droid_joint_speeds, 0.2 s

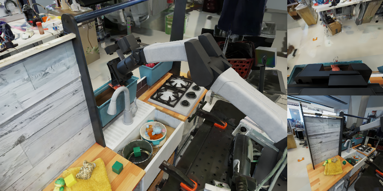R joints -9 162 140 -18 -11 -1, 671 -74 273, 76 8 -64, 0 -99 -12, 24. Camera 132 436 777, 47 -63 -61, -80 -60 0

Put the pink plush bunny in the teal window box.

[0.00, -0.02, -0.10, 0.07, 0.00, 0.00, 0.12]
